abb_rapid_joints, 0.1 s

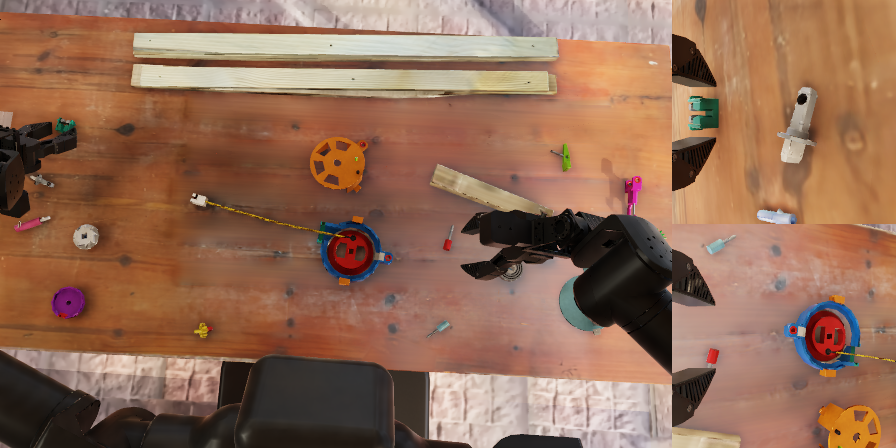R joints -70 -92 77 -133 -34 34 61, 340 -253 125, 0 42 -91, 100 0 0, 59. L joints -108 67 -143 -63 -83 -17 18, 554 594 23, 63 -10 -77, 16 99 0, 49. Camera 141 -22 1122, 22 2 -97, 7 -100 0
T_ROB_R: MoveAbsJ [-70.4,-91.5,76.8,-132.6,-33.8,33.5,60.9], vmax, fine, tool0;
T_ROB_R: g_MoveTo 59.1;
T_ROB_L: MoveAbsJ [-108.2,67.1,-143.0,-62.7,-83.0,-16.6,17.8], vmax, fine, tool0;
T_ROB_L: g_MoveTo 49.2;

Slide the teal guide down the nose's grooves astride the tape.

T_ROB_R: g_MoveTo 60.4;
T_ROB_L: MoveAbsJ [-106.6,66.2,-142.6,-61.2,-82.1,-15.8,18.2], vmax, fine, tool0;
T_ROB_L: g_MoveTo 46.2;
